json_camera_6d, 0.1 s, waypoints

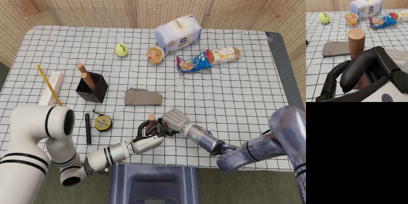R 49 126 736, -50 60 63, -56 -78 30, 10, tips -5 95 111, -20 107 139, -22 77 84, -37 81 73, -51 82 59. L -1 78 628, 11 -58 80, 99 12 -5, 21, tips -4 93 120, 16 115 145, 16 79 82, 31 83 70, 47 86 60. Camera 739, -1 -36 -93
{"right": {"position": [0.049, 0.126, 0.736], "rotation": [-0.662, 0.200, -0.722, -0.557, -0.776, 0.295], "gripper": 0.010, "thumb": [-0.005, 0.095, 0.111], "index": [-0.020, 0.107, 0.139], "middle": [-0.022, 0.077, 0.084], "ring": [-0.037, 0.081, 0.073], "little": [-0.051, 0.082, 0.059]}, "left": {"position": [-0.001, 0.078, 0.628], "rotation": [0.061, -0.803, -0.593, 0.992, 0.115, -0.055], "gripper": 0.021, "thumb": [-0.004, 0.093, 0.120], "index": [0.016, 0.115, 0.145], "middle": [0.016, 0.079, 0.082], "ring": [0.031, 0.083, 0.070], "little": [0.047, 0.086, 0.060]}}

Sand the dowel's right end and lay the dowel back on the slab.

{"right": {"position": [0.051, 0.129, 0.737], "rotation": [-0.665, 0.197, -0.720, -0.557, -0.773, 0.302], "gripper": 0.011, "thumb": [-0.005, 0.095, 0.111], "index": [-0.020, 0.107, 0.139], "middle": [-0.022, 0.077, 0.084], "ring": [-0.037, 0.081, 0.073], "little": [-0.051, 0.082, 0.059]}, "left": {"position": [-0.011, 0.073, 0.629], "rotation": [0.058, -0.812, -0.581, 0.992, 0.112, -0.057], "gripper": 0.000, "thumb": [-0.004, 0.093, 0.120], "index": [0.016, 0.114, 0.145], "middle": [0.016, 0.079, 0.082], "ring": [0.031, 0.083, 0.070], "little": [0.047, 0.086, 0.060]}}
